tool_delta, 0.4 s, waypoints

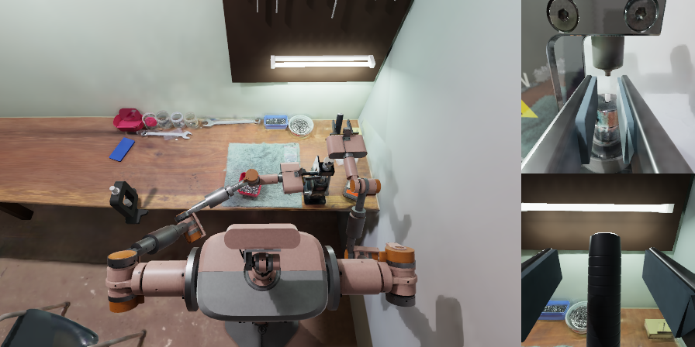R 331 895 739, -3 0 100, 100 -1 3, 55. L 250 1071 590, 100 0 10, 10 0 -100, 13. Camera 1301, 0 87 49, 100 0 0

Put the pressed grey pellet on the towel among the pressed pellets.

R507499491500500501499 L498500507500500500499
